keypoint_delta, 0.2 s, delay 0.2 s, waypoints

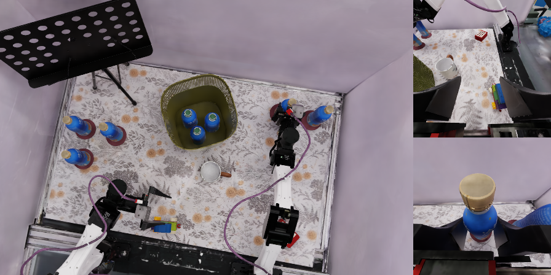R 313 1415 322, 17 20 96, 98 0 -18, 52. L -146 1331 -73, 96 17 -21, -22 0 -98, 87. Camera 1547, 0 99 14, 100 0 0

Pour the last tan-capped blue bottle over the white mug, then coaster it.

R502531503538506491460506505 L500499501498501494501500503
